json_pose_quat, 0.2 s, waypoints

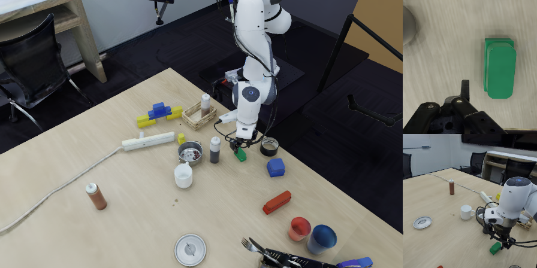R 416 307 71, 0 0 -100, -98 18 0, 66. Camera 1091 795 1122, -42 -49 -76, -76 65 0
{"arm": {"position": [0.416, 0.307, 0.071], "rotation": [0.002, 0.641, -0.768, -0.002], "gripper": 0.066}}

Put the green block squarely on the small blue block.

{"arm": {"position": [0.413, 0.304, 0.073]}}
